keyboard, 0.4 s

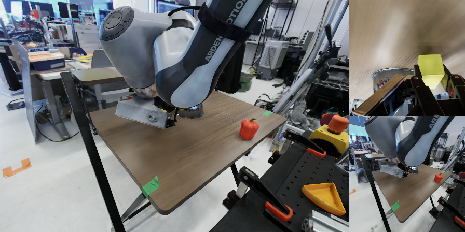R -9 265 516, 25 76 60, -93 1 37, 30. Camera 282, 4 48 88, 100 -8 0

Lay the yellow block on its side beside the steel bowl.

> f2 w1 z23
